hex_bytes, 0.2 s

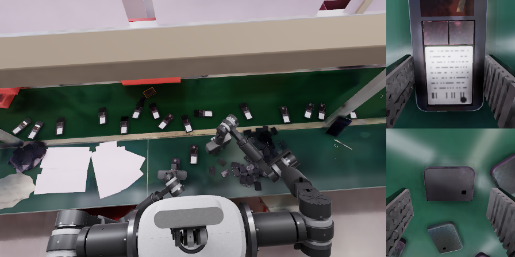R 123 1272 431, 0 100 1, 87 0 50, 57. L -123 1297 294, 2 96 28, 100 0 -5, 49. Camera 1316, -1 91 41, 100 1 0

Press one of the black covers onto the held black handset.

7F57F982B8018058004A0800800800800800800E90
